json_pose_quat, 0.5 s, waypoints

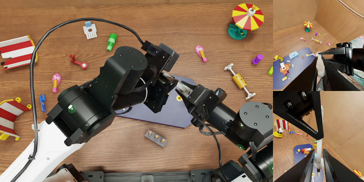R 225 -82 344, 72 66 -23, 69 -61 40, 21. L 227 -51 381, 37 -76 -54, -71 -60 36, 9. Camera 30 36 886, 33 -1 -94, -2 -100 0
{"right": {"position": [0.225, -0.082, 0.344], "rotation": [0.100, -0.655, -0.432, -0.612], "gripper": 0.021}, "left": {"position": [0.227, -0.051, 0.381], "rotation": [0.340, 0.826, -0.292, 0.342], "gripper": 0.009}}

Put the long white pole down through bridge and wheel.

{"right": {"position": [0.211, -0.095, 0.347], "rotation": [0.100, -0.656, -0.432, -0.610], "gripper": 0.022}, "left": {"position": [0.244, -0.032, 0.356], "rotation": [0.298, 0.840, -0.298, 0.342], "gripper": 0.000}}
